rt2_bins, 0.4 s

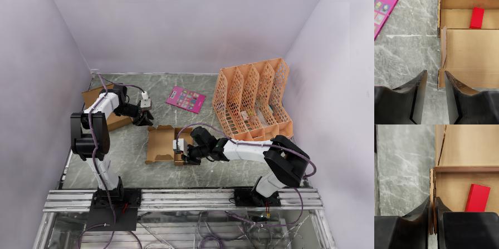R 160 16 44, -2 73 -69, 100 2 -1, 8. L 339 175 116, 3 -87 -50, -100 -2 -2, 29. Camera -186 43 943, 52 -4 -85, -1 -100 4

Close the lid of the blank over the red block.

0 128 128 128 128 128 128 255 128 128 129 128 128 128 171
